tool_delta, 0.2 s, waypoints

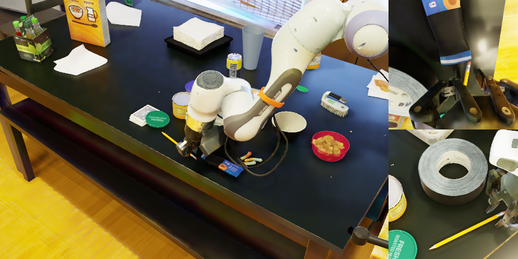R -6 926 1054, -15 96 25, -73 6 -68, 35. Camera 940, 0 62 79, 100 0 0

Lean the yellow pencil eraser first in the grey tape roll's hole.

R504499498500501499499
